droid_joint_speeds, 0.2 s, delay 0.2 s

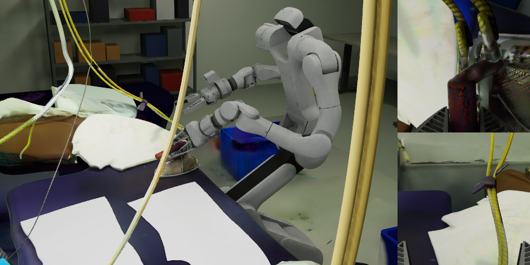R joints -142 4 10 -167 6 -24 6, 362 -270 218, 94 -2 -34, -2 -100 1, 118. L joints 77 17 29 -129 77 -20 -62, 438 -118 93, 52 -59 -62, -27 58 -77, 32. Camera 977 1618 826, -33 -88 -34, -94 35 0

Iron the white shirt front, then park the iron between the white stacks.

[-0.02, -0.01, 0.04, 0.04, 0.01, 0.05, 0.06, 0.40, -0.02, -0.05, -0.04, -0.18, -0.07, 0.03, -0.25, 1.00]
